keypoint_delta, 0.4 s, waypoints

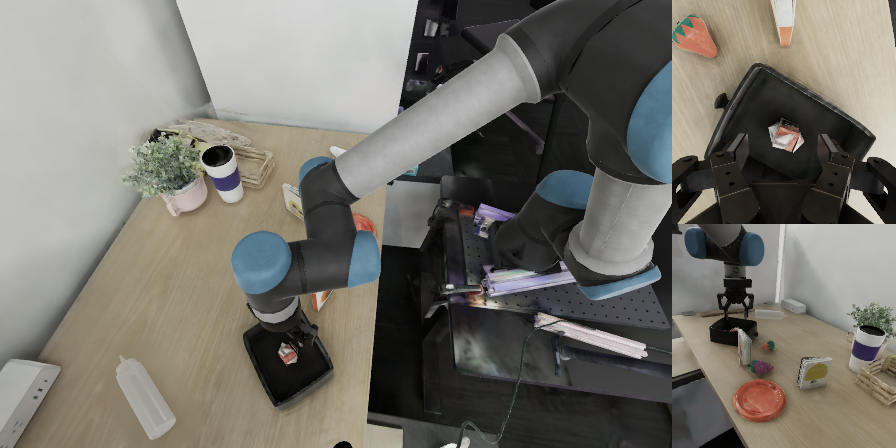R -96 652 211, 0 100 0, 89 0 -46, 62. Camera 766, 0 81 59, 100 0 0

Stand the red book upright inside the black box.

R562485627494501497507501502
